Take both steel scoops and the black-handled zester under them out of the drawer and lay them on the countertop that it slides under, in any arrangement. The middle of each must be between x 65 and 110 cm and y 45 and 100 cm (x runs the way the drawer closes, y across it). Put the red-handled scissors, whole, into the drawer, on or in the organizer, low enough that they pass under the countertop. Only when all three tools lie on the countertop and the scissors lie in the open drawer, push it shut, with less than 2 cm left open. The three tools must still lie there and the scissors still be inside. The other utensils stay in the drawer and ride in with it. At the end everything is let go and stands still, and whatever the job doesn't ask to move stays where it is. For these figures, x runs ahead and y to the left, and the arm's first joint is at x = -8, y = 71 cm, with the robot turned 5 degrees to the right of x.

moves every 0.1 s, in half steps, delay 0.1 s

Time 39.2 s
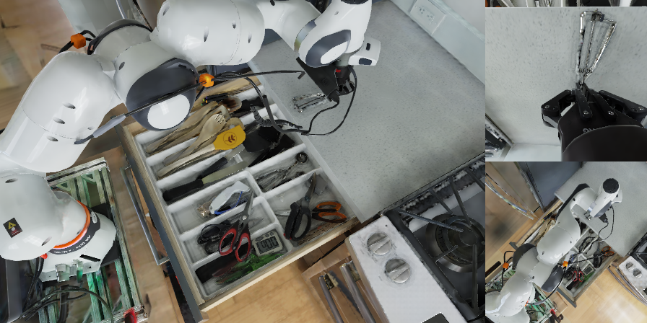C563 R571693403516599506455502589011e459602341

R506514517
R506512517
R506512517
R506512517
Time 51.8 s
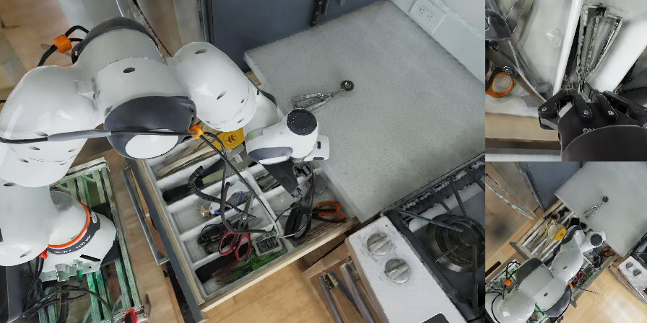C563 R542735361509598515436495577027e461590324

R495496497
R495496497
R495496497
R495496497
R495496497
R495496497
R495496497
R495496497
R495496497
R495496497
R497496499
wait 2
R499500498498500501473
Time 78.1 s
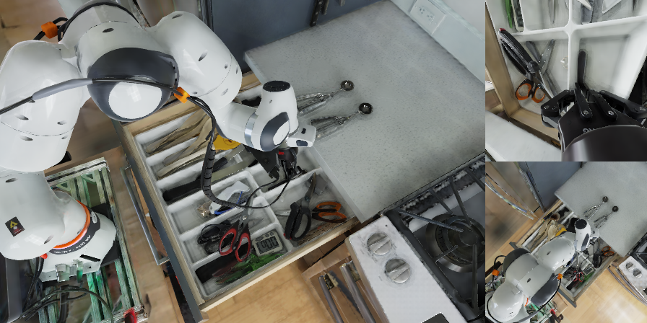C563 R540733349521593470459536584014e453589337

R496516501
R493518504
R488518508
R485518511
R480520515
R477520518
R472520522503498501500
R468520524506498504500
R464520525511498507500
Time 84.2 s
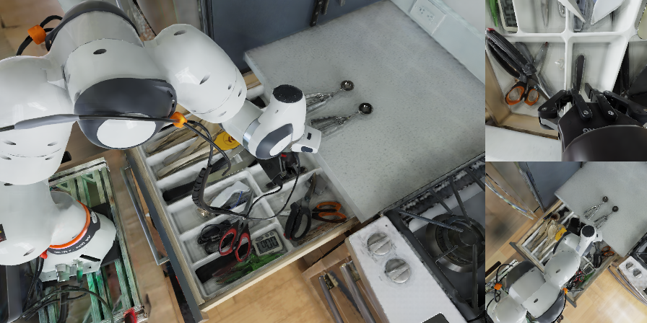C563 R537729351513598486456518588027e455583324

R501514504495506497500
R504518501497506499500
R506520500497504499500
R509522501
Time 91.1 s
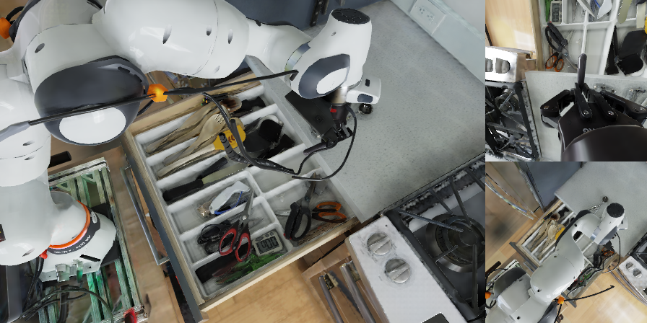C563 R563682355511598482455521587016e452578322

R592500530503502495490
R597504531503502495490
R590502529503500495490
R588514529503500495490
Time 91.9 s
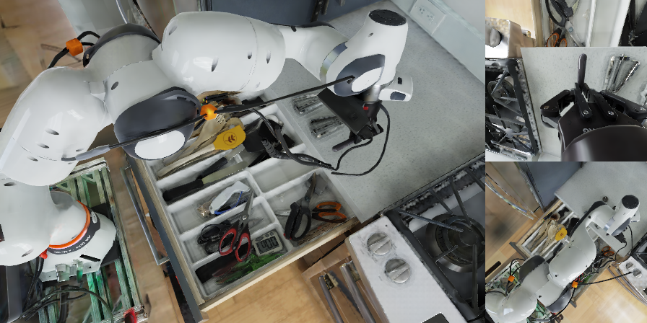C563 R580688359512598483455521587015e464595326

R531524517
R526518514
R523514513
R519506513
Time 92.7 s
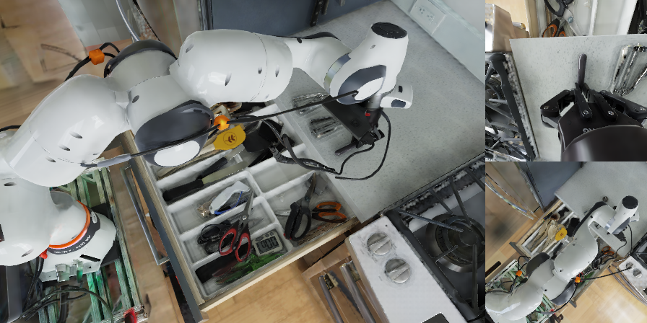C563 R583696360512598483455520587015e467603327

R512502511
R515498512
R514496510
R514496510
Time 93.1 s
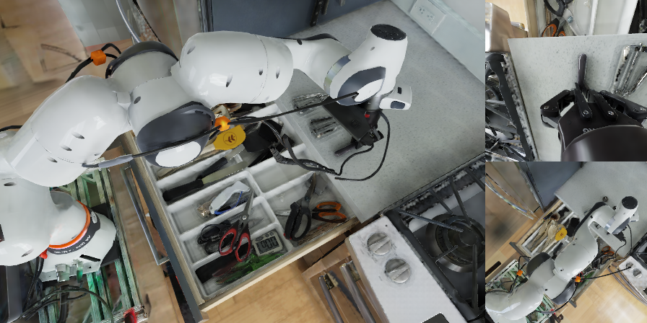C563 R583696360512598483455520587015e467604327

R512496511
R512496511
R512496511
R510496509
R506498506
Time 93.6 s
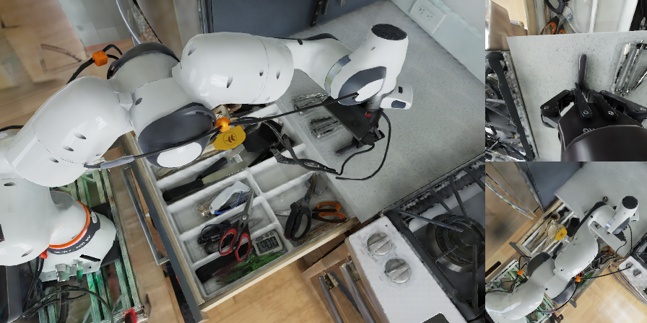C563 R584696361513598484455520587015e468604327

R504498505
hold
hold
hold
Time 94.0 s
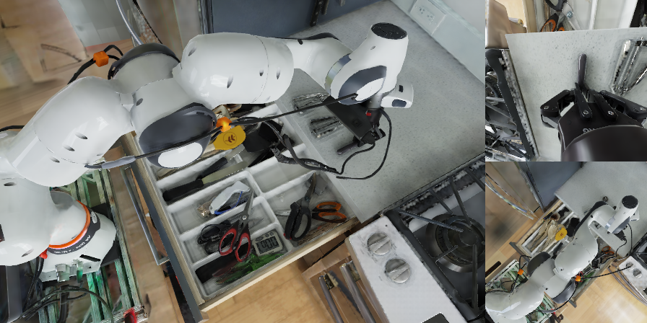C563 R585696362514598484455520587015e468605327

hold
hold
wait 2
R499500496499502498514
R499500498500502500511
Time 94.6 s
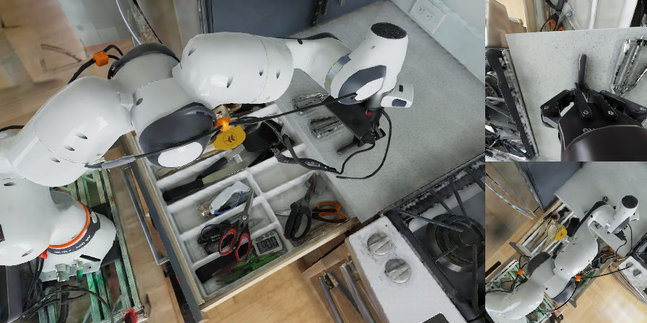C563 R585696362514598484456521587019e468605327

R497500499500502500511
R496500499500500500505
R496500499
R496500499
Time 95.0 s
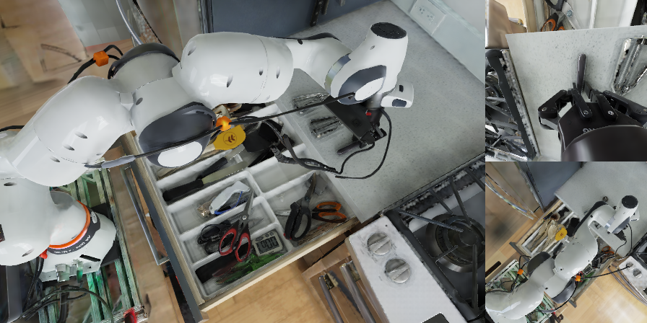C563 R585696362514598484456521587027e468605327

R495502497
R497500497
R497500497
R497498499
R497496499
R493468498
R490440495
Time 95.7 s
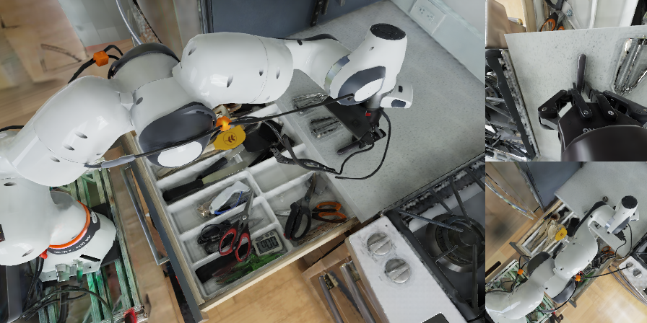C563 R585695362515598484456521587027e467603327

R482420489
R468412481
R447430467500500506500
R430450454501500508500
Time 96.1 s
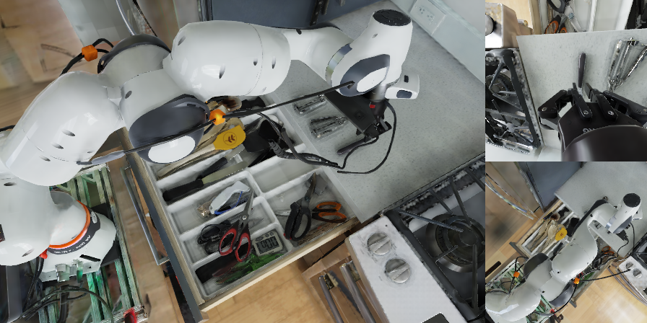C563 R584684361517597485457521588027e464597326

R415476442503500509500
R407492437505498509500
R405500439507496508500
R402502440507496508500
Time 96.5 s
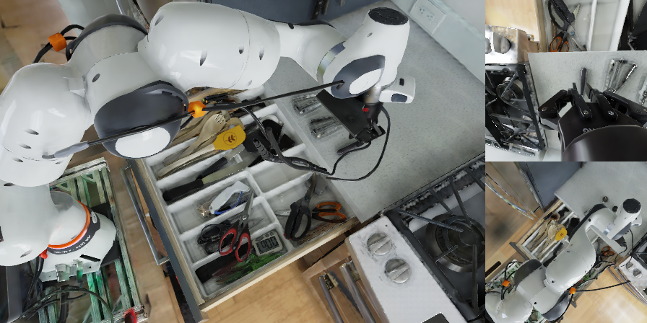C563 R574682352513598485458519589027e458585321

R400502443509494508500
R401500445509494508500
R419496460508492506500
R419494462508492504500
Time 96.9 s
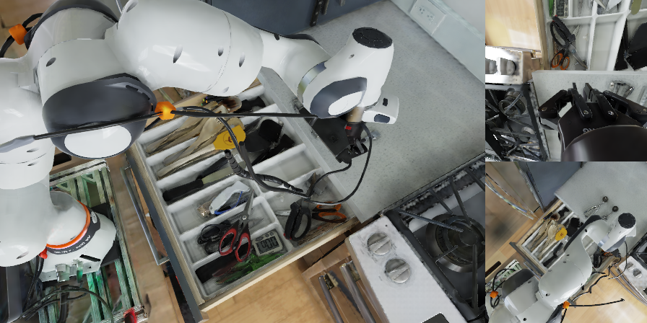C563 R562684343510599488459515590027e450575316

R420496464510492503500
R416498459510492503500
R432496466508492504500
R431494464508492504500
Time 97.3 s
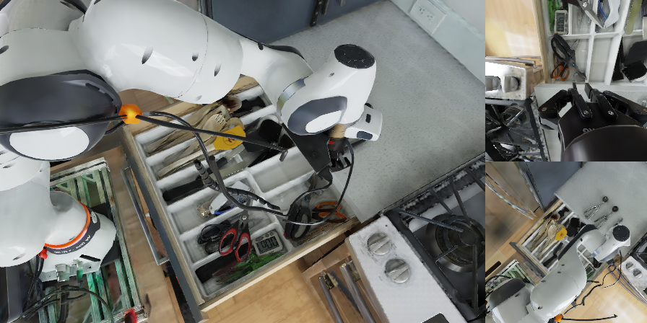C563 R550685334507599491458511590027e442568312

R429492465509492501500
R423494461509492501500
R437492469507490502500
R436490467507490502500
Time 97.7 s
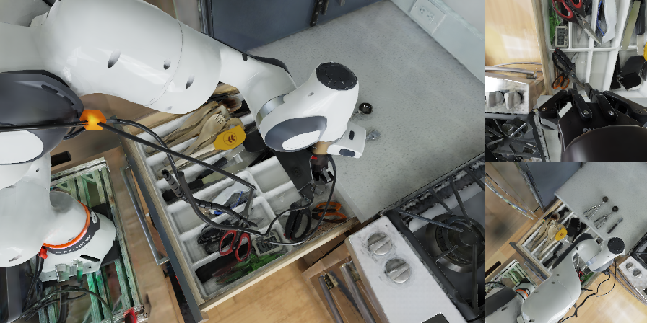C563 R541686328505600493458508590027e436564309

R435490465507490502500
R430492460509492501500
R443492469506492500500
R442490467506492500500
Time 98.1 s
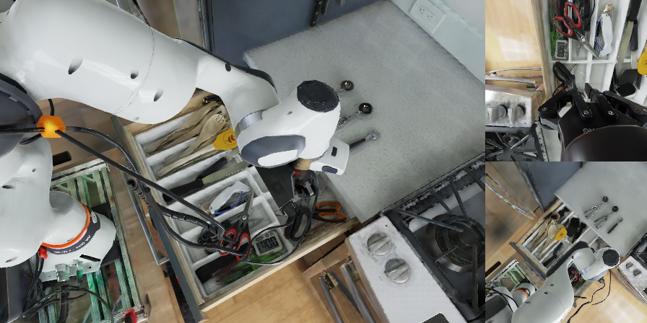C563 R530687321503600496458505591027e429560306

R441490463506492500500
R435492457508492499500
R450490464506492500500
R449488460506490500500
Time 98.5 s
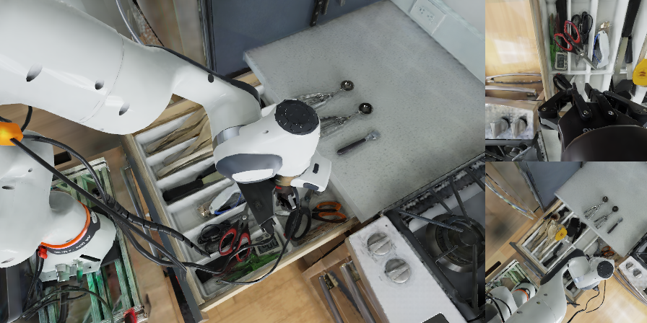C563 R520688314501600499458501591027e422557304

R446488459506490500500
R440490453506490500500
R453488461506492498500
R452488459506492498500
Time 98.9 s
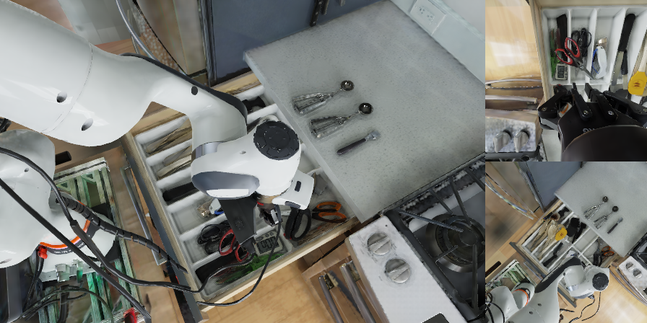C563 R508689307499600503458497591027e414555301

R450488458506492498500
R443490452506492498500
R457488460505492496500
R454486457505492496500
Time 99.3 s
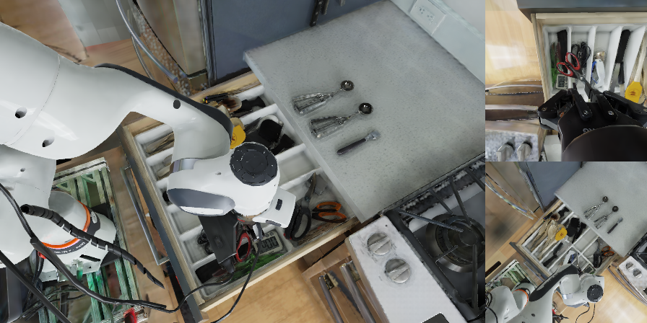C563 R498691300497600505458494591027e407554300

R451486455506492498500
R445488449506492498500
R458486457504492499500
R455486454504492499500
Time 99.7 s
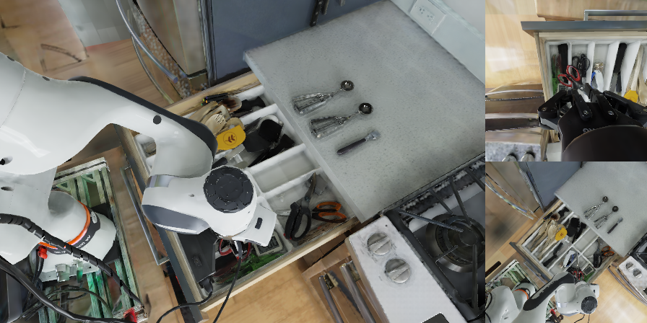C563 R489692293496600508458491590027e399553298

R452484451506492498500
R443486443506492500500
R454484452504492501500
R452482451504490501500
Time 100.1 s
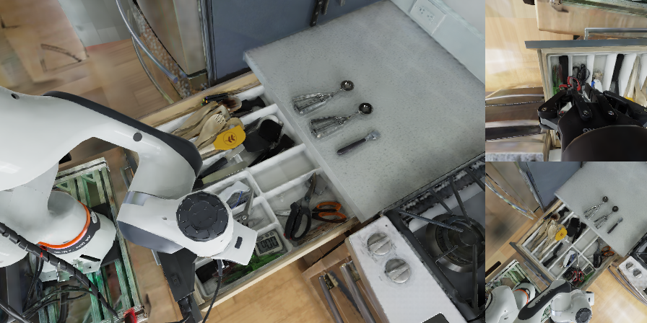C563 R480693287495599511459488590027e393553297

R450482445503490501500
R440484436503490501500
R453482442501490502500
R450482441501490502500
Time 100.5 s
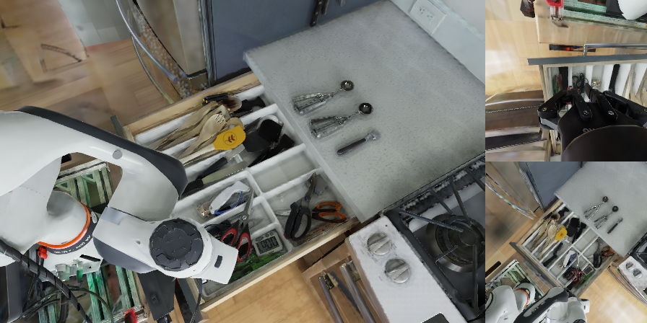C563 R469694280494599515458484589027e386554297

R447482438501490502500
R440484428501492502500
R456482439500492500500
R454490438501492502500
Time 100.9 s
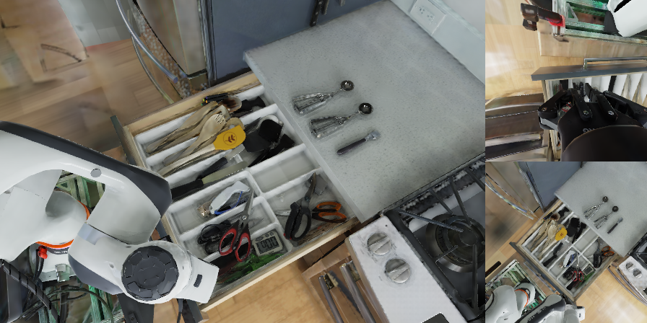C563 R460695274492598518459481589027e381555297

R450498434501490502500
R464496443501490502500
R469512445499492503500
R476528449499492503500
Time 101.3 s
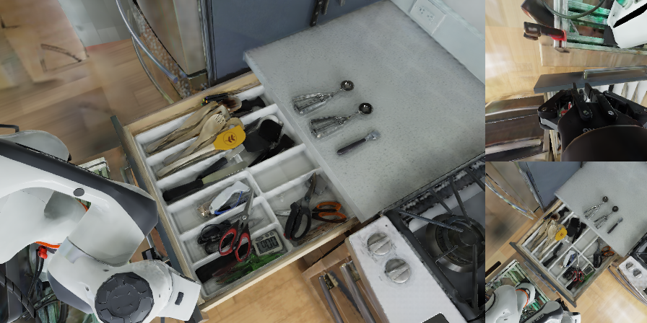C563 R454697270492598521458478588027e381555297

R486550452496492501500
R495564455494492502500
R503566459494492502500
R511556465495492504500
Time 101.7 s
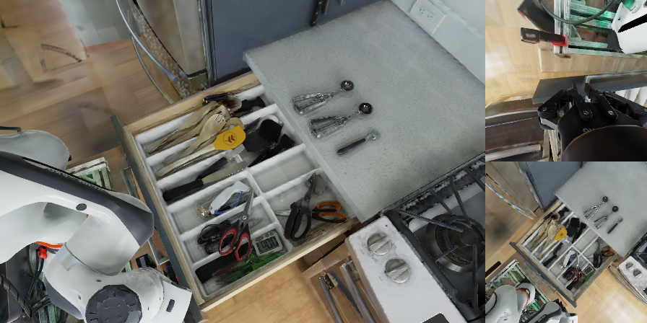C563 R450705269492598521458478588027e386554295

R518546466495492504500
R523538467494492502500
R525532466496492501500
R526526466496492501500
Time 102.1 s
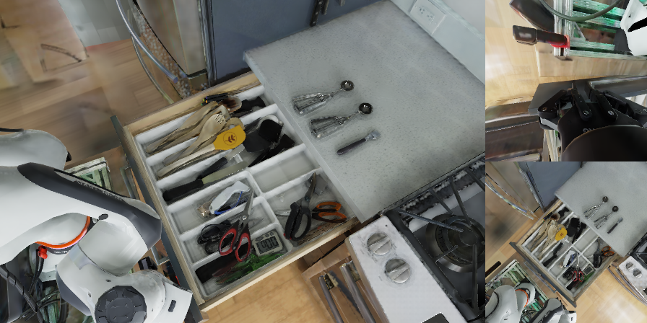C563 R449712269491598520458478588027e396553292

R528520465496492501500
R530518464496492499500
R531518466496492499500
R531518466496492499500
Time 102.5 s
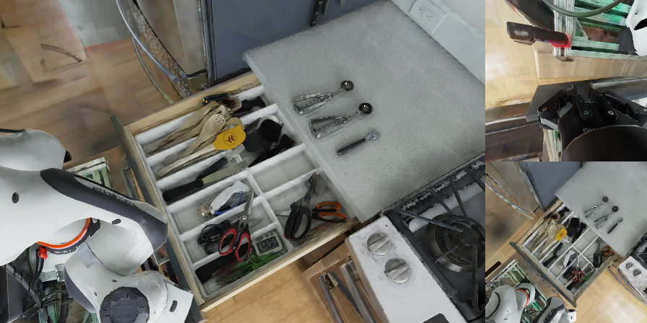C563 R449715269491597520459478588027e403554290

R529512467496490499500
R529506467496490499500
R531502466496492499500
R531500468496492499500
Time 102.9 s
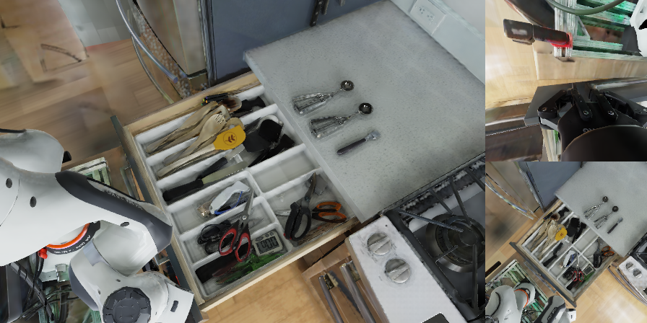C563 R449717269491598520458478588027e406554290

R531498468497492499500
R531498468497492499500
R527498474497494499500
R517500482
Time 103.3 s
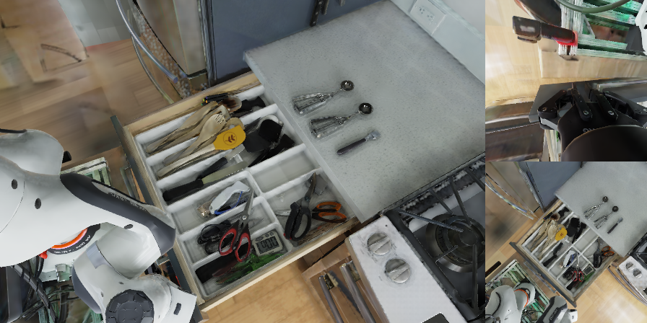C563 R452716266491598519456480588027e408554290

R508502493
R500500500
R497498505
R497498505
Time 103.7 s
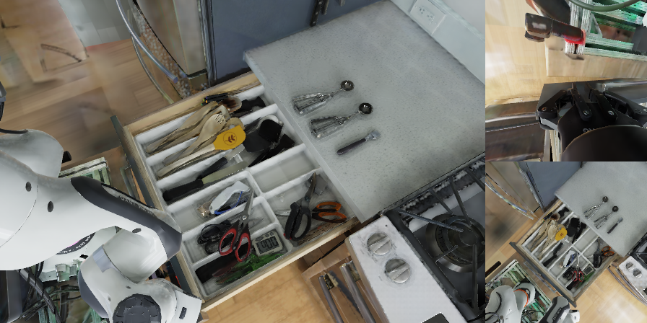C563 R453717264490598518455480587027e411555290

R497496505
R499496504
R499496504
R501496504
R501496504
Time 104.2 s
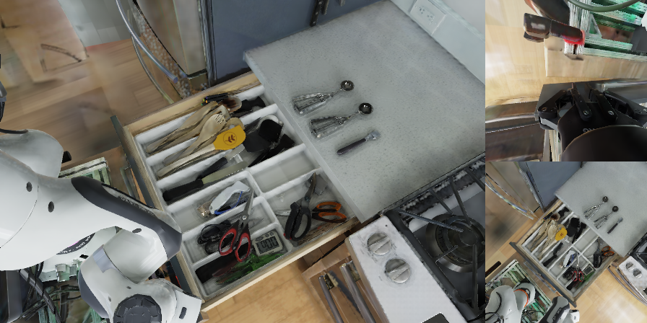C563 R453717264490598518455479587027e411555290

R501496504
R501496502
R501496502
hold
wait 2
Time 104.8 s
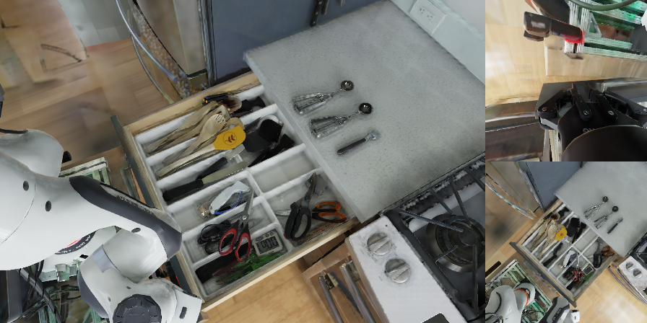C563 R454716265491598518455479587027e410555290

R496500501
R496502501
hold
hold
hold
